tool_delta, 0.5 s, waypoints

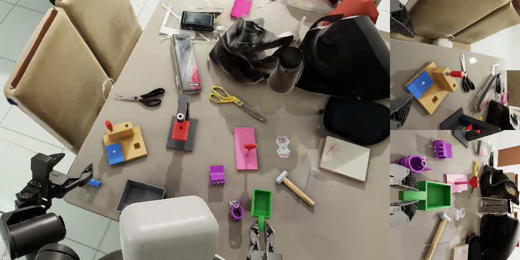R 225 1077 174, 12 46 88, 99 0 -13, 16. L -361 1021 373, 26 58 77, 94 3 -34, 92. Camera 1164, 1 91 42, 100 -1 0

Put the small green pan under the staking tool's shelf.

R563334589539500480484
